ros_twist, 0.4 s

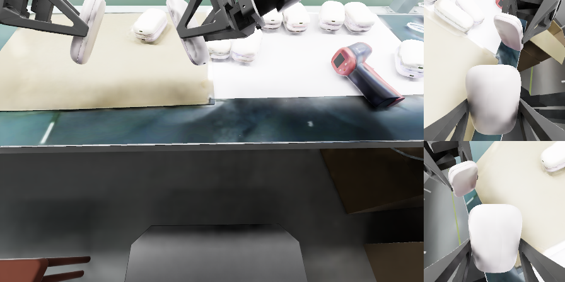R 498 42 120, 2 84 -55, 74 -38 -55, 57. L 491 199 128, -4 -83 -56, -79 -32 52, 57. Base. Camera 219 23 279, 50 -2 -86, -1 -100 1

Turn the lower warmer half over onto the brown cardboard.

right_twist: {linear: {x: 0.038, y: 0.039, z: -0.028}, angular: {x: -0.65, y: 0.02, z: -0.01}}
right_gripper: {position: 0.015}
left_twist: {linear: {x: 0.037, y: 0.145, z: -0.031}, angular: {x: 0.72, y: -0.03, z: 0.00}}
left_gripper: {position: 0.016}
cmd_vel: {linear: {x: 0.000, y: 0.000}, angular: {z: 0.000}}
